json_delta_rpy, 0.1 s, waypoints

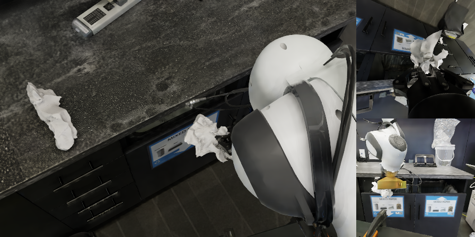R 479 76 -46, 45 51 -74, -63 76 14, 28. Camera 104 291 865, 45 -11 -89, -23 -97 0

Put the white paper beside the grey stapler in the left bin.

{"arm": {"position": {"x": 26.6, "y": 2.2, "z": -43.2}, "rotation": {"roll": 1.9, "pitch": -5.6, "yaw": -1.6}, "grip": 0.02}}
